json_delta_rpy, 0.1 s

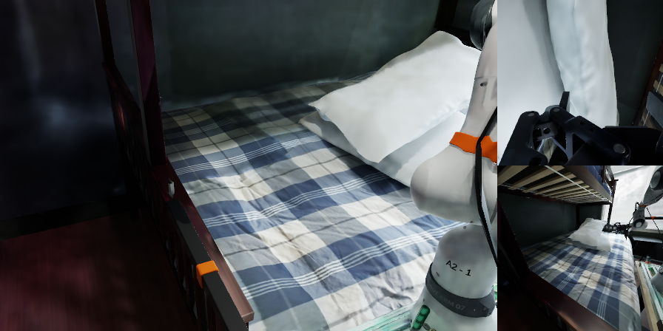R 418 -528 339, 98 -1 -21, 20 17 96, 88. Camera -380 644 856, 78 -37 -50, -43 -90 0

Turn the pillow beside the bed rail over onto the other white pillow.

{"done": true}
